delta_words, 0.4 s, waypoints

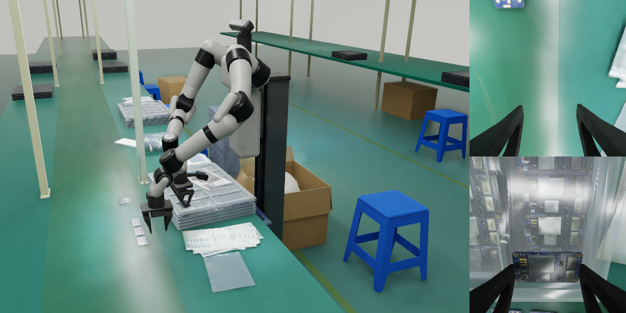R -202 757 1551, 8 100 5, 43 1 -90, 59. L -264 747 1319, 0 100 -1, 94 0 33, 49. Base. Camera 853, 0 34 94, 100 0 0

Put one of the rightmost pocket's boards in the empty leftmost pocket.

R left 4 down 7 near 2 tipaway 0 close 6 L right 0 tipaway 0 open 1 B500500500
